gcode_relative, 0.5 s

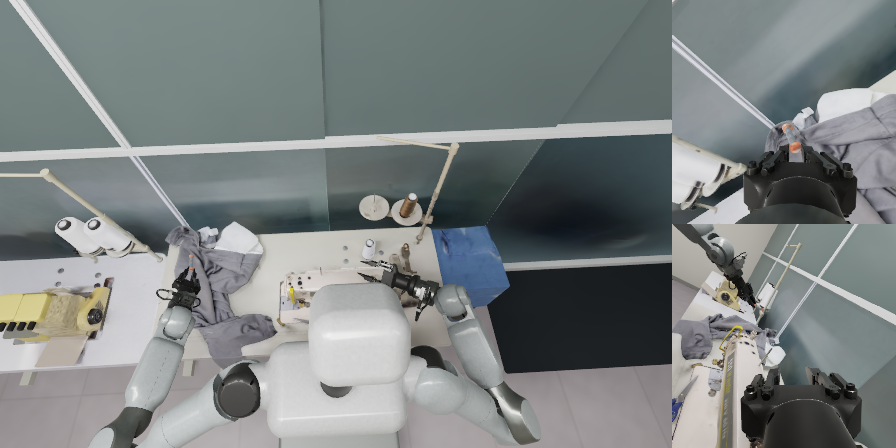R 367 -107 330, 48 84 -26, 77 -27 57, 41. L 445 517 214, 86 15 -49, -19 -79 -58, 20. Camera -95 4 1445, 50 -2 -87, -5 -100 0

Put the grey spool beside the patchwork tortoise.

T1 G91 G1 X5.8 Y24.1 Z2.8 A-0.6 B-1.6 C2.9 S40.1
T2 G91 G1 X17.2 Y-134.2 Z34.0 A11.0 B2.7 C-24.6 S0.0
